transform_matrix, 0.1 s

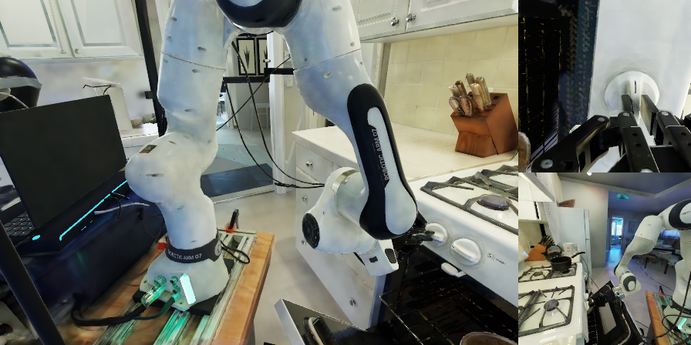R 547 167 -57, 80 51 -30, 18 26 95, 11. Camera 294 -442 350, -25 89 -38, 97 25 -6
matrix: -0.565 0.182 0.804 0.547 0.816 0.264 0.514 0.167 -0.119 0.947 -0.298 -0.057; gripper: 0.011

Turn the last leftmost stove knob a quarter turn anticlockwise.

matrix: -0.567 0.144 0.811 0.549 0.806 0.299 0.511 0.168 -0.169 0.943 -0.285 -0.058; gripper: 0.000
